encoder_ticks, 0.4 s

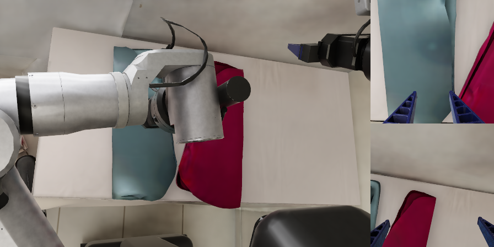R joints -87 -74 29 -108 -86 101 -42, 447 -222 323, 57 9 -82, 12 -99 -3, 103. L joints 70 163 101 -113 100 79 4, 335 53 146, 16 -6 -98, 2 -100 7, 41. Camera 171 214 840, 21 -29 -93, -6 -96 28
1056,1201,2382,823,1071,3202,1574,103,2848,3905,3201,759,3190,2949,2093,41

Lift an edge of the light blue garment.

1056,1201,2382,823,1071,3202,1574,103,2819,3998,3164,869,3224,2943,2094,40
